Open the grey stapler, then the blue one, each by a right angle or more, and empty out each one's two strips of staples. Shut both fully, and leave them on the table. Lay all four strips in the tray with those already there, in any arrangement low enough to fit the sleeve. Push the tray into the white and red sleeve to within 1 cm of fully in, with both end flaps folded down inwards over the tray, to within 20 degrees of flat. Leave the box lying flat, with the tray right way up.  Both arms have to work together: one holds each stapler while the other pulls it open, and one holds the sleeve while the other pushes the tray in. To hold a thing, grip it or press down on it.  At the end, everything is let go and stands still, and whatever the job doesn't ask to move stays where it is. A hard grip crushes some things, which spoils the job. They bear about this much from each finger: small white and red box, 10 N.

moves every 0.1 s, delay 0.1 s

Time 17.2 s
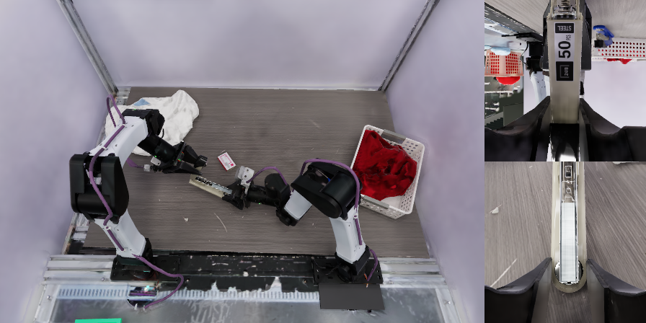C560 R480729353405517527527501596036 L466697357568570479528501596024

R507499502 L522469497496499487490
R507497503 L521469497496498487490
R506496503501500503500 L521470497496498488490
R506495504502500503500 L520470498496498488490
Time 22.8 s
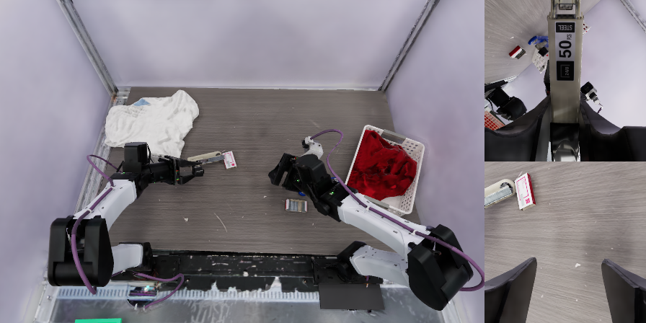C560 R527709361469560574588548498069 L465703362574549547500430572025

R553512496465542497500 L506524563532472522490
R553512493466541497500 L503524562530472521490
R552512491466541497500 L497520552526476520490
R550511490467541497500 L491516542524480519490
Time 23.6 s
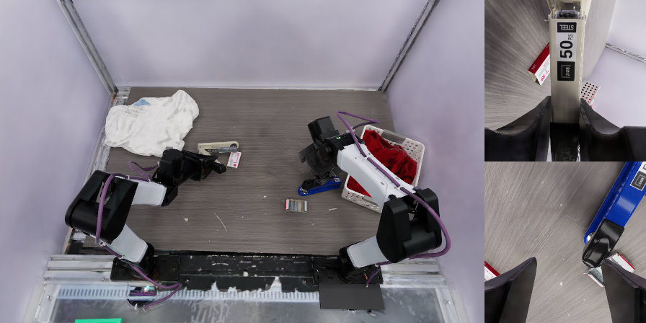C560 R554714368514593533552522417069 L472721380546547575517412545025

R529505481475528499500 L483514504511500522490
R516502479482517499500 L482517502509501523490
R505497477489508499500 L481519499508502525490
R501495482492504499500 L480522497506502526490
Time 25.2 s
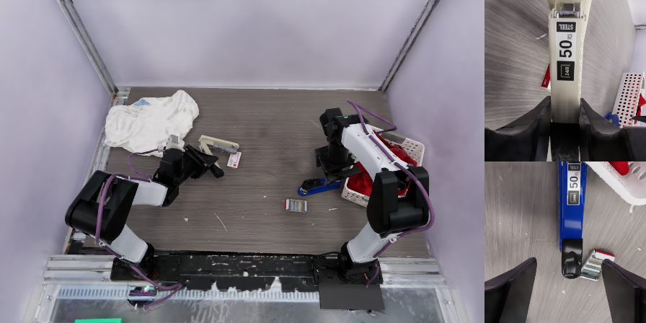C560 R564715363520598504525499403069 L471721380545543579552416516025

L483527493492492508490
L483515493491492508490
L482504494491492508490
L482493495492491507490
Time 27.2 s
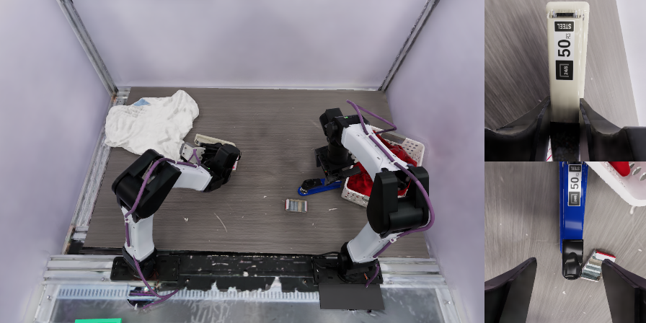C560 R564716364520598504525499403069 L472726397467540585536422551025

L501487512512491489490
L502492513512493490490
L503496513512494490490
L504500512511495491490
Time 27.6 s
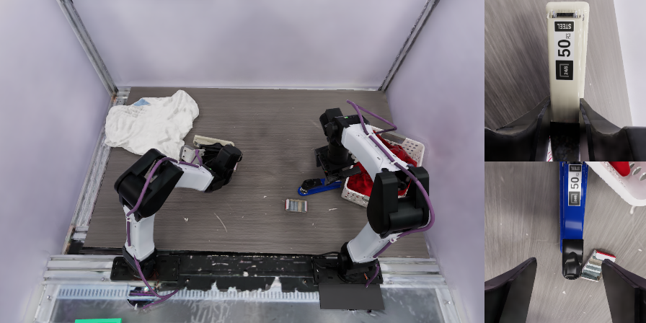C560 R564716364520598504525499403069 L471726397464539585531419550025

L504504510509496492490
L504503508507497493490
L504501506505498493490
L502500502503504491490
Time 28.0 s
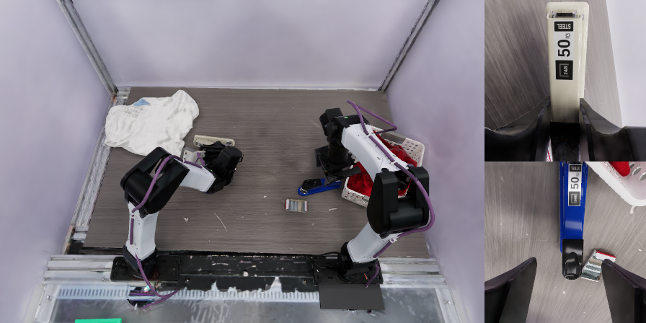C560 R564716364520598504525499403069 L472727399463535586527416546025

L500498499502509489490
L501497495500515487490
L504494492499519487490
L507492492498521487490
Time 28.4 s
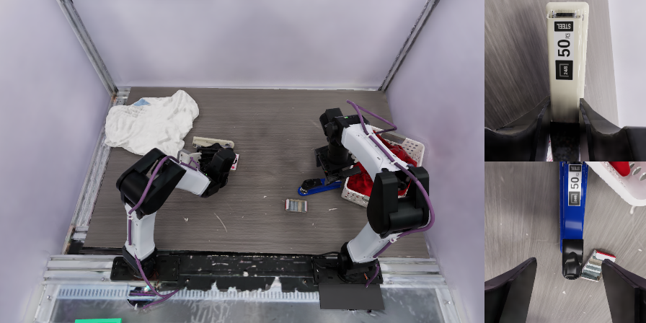C560 R564716364520598504525499403069 L470728397470538588525414545025

L511490492499522486490
L512488493500523486490
L512486492500524485490
L513484492501524485490
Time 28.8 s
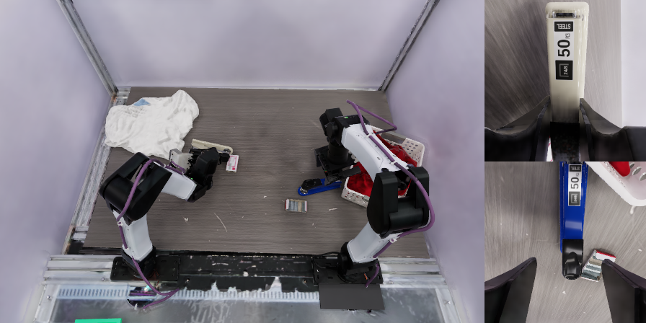C560 R564716364520598504525499403069 L468729393488545588526415547025

L513482493501525485490
L513480493502524484490
L512477494503524484490
L512475494504524483490
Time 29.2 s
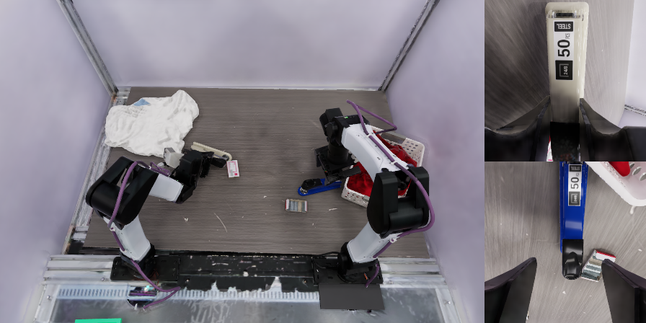C560 R564716364520598504525499403069 L466730389509552585527417548025

L511472495505524483490
L511469496506524482490
L510466497507524482490
L512466500508518484490
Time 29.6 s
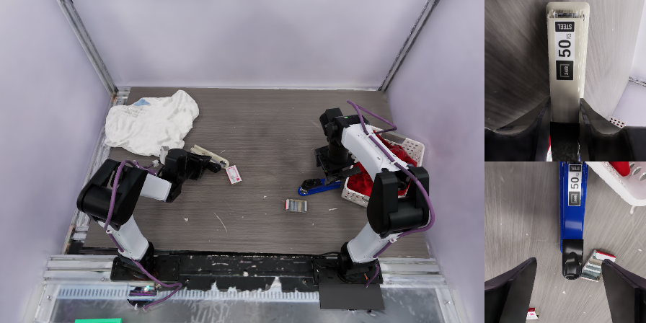C560 R564716364520598504525499403069 L464731385528556578529417548025

L512466500508517484490
L511466500507516484490
L510466501507515484490
L509466501506516483490
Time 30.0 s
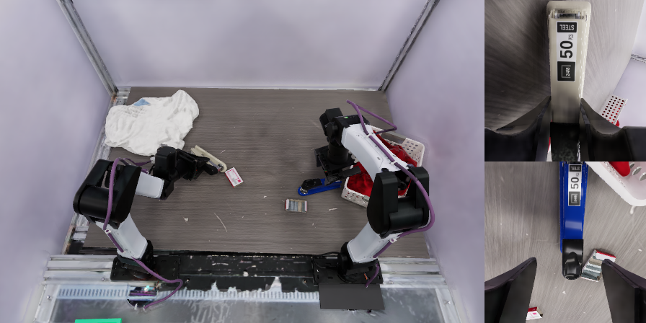C560 R564716364520598504525499403069 L463730383542555572530416546025

L508467502506517483490
L508467503506516484490
L510468506506513486490
L512469508507509488490
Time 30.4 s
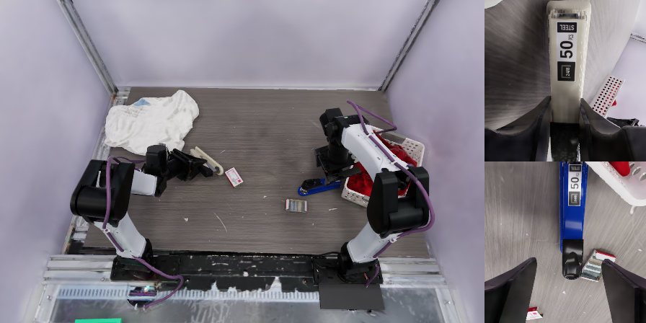C560 R564716364520598504525499403069 L461729381554553565529415545025

L512470510508506489490
L510471512508504490490
L509471513509503490490
L508471514509502491490
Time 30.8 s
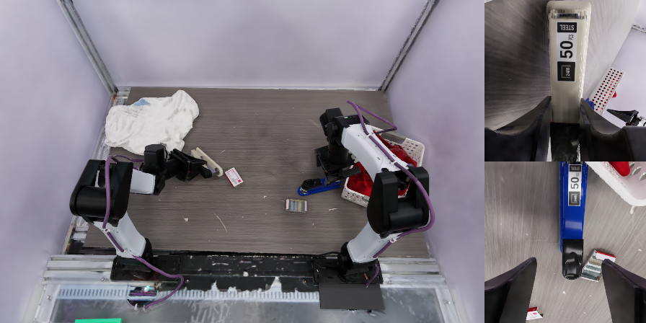C560 R564716364520598504525499403069 L462729380558553562529415545024

L508471515509502491490
L506472515509501493490
L504474516510500495490
L502477514510500497490
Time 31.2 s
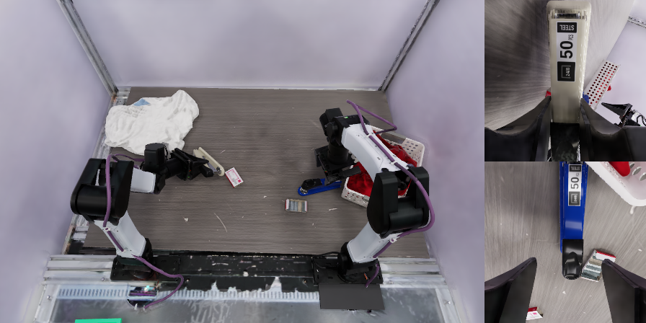C560 R564716364520598504525499403069 L464727380562550560526415545024

L501481511510499498490
L500484510510499499490
L500486508509499500490
L499490506507500500490
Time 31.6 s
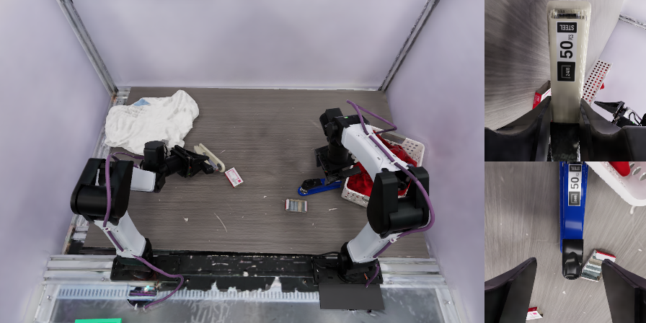C560 R564716364520598504525499403069 L464723382563546563523412541024

L499494503504500501490
L499496502
hold
hold
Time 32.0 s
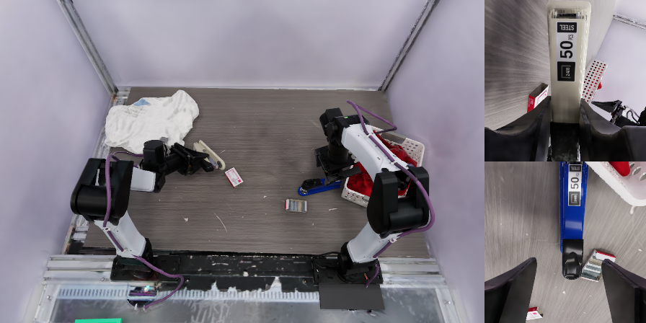C560 R564716364520598504525499403069 L465722383563544564523411539024

hold
hold
hold
L499503500
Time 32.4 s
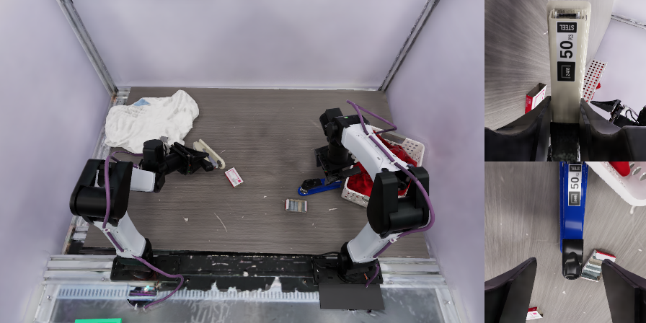C560 R564716364520598504525499403069 L465721383563543564522410538024

L499503500
R483500500503487504500 L500489498498499501490
R465500499506475508500 L501475496497499502490
R450499499508464512500 L494475490489493507490
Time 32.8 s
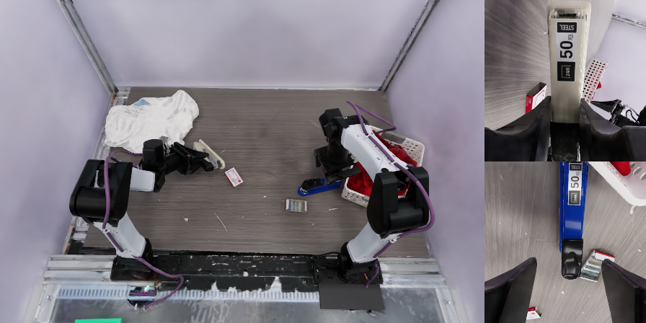C560 R562716363520598505529499404069 L464720383563544564523411538024

R443497501510460515500 L486484485481487512490
R443498504512458515500 L481506476471482516490
R443499504512457515500 L477529468463478519490
R442499504514457515500 L473542464458476520490
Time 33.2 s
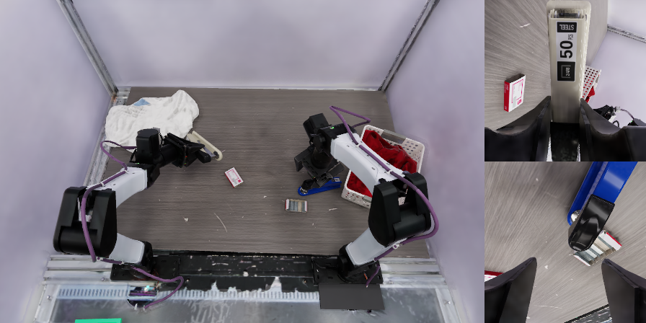C560 R547717361505598517562511422069 L462707382553552567527415545024

R442498506515457515500 L470543462457474521490
R442499506517457515495 L468536463458473521490
R441498507518456515495 L468530462460473522490
R441498507520456515494 L467527461461473522490
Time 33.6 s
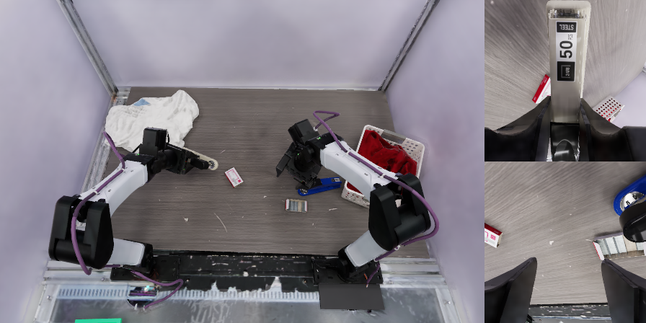C560 R532718360485596525586525455066 L456713374529579554528440575024

R440497508521456515500 L466530459461472523490
R440499507522457515500 L464535455459472524490
R439500507523457514500 L463535452458472525490
R439504506523457514500 L465535454461475523490
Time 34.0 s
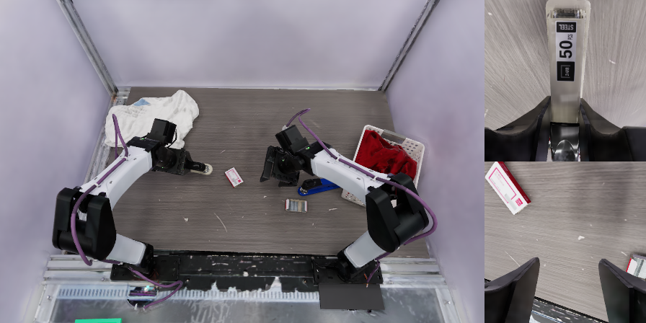C560 R517719359464588531592539497063 L451715369505594533517467593024

R440504506524457514500 L468535456466478522490
R440503506526458514500 L474535462474484517490
R440502506527458515500 L479533467480490514490
R438501505528458516500 L483532471484494511490
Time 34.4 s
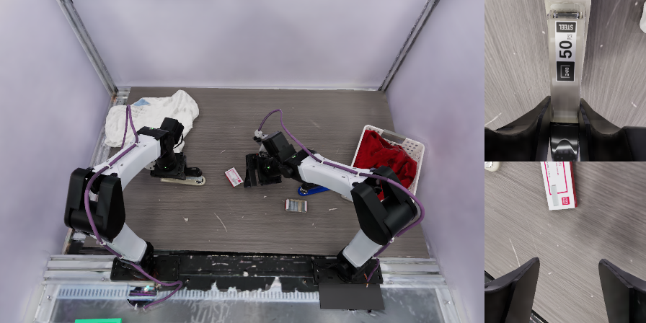C560 R502722359445579528581543539063 L446722365491599512503488599025

R439501505529459517500 L484534472486496511490
R439501504530460517500 L484532472486497510490
R439499503532460518500 L485529472486498510490
R439498502533460519500 L486524473487498509490
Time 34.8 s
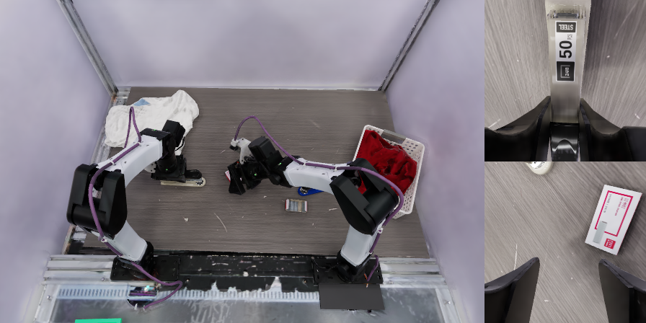C560 R488726358429567521556537574063 L446725364489599509500491600025

R438496503533460520500 L486522473487498509490
R437493504534460522500 L486522473488498509490
R437494503534460521500 L486522473488498509490
R451489503526470518500 L487519475489499508490
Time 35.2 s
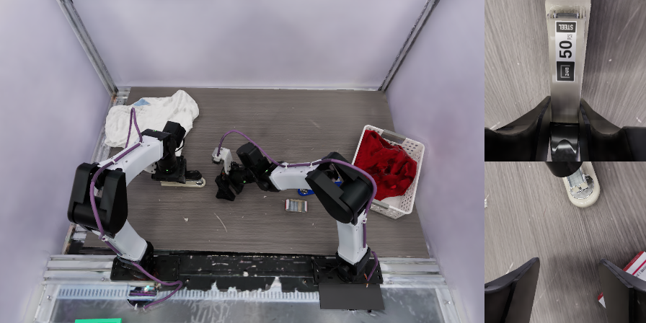C560 R474732357417555509523520595062 L445727363488599507500492600024

R465482504519480515500 L490511481491500507490
R478478505512488513500 L493504487494500504490
R483479505508492511500 L496500492496500503490
R485482504506494509500 L496500493497500502490
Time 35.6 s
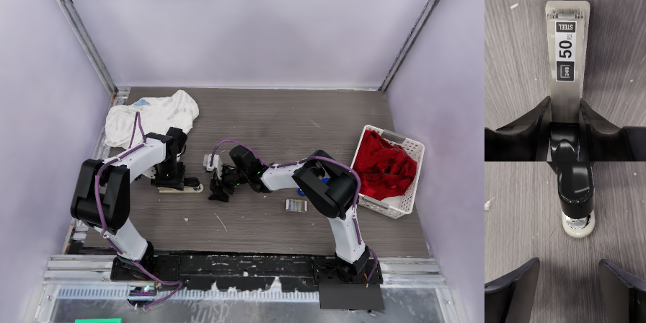C560 R467733357412548501505506600062 L443731359483599501499499600025

R487484504505495508500 L496500494497501502490
R489487504504496507500 L497499496
R493493502502497504500 L498499498
R497500500 L500500501
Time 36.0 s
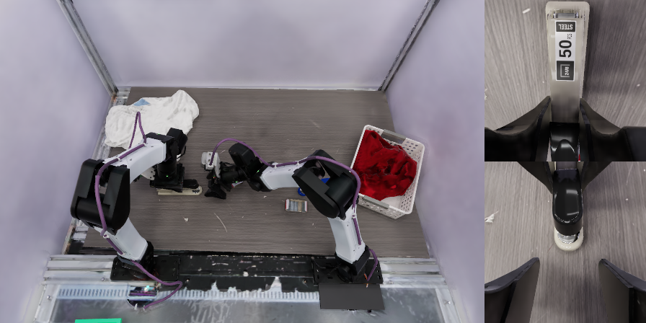C560 R464728358409542500500501600062 L442731357481598498498502600025

R500503500 L501500503
R502503500 L502500504
R502502500 L502499504
R502501501 L501500503
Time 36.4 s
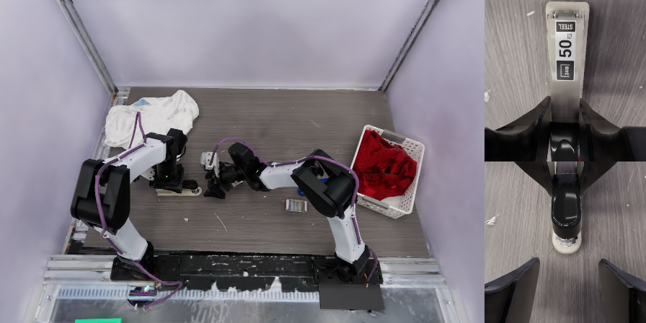C560 R463728358409541499499501600062 L442731357480598497498502600024

R502501501 L502500503
R502501500 L502500503
R502502500 L501499504
R502501501 L501499503
R502501501 L502499503
R502501500 L501499503
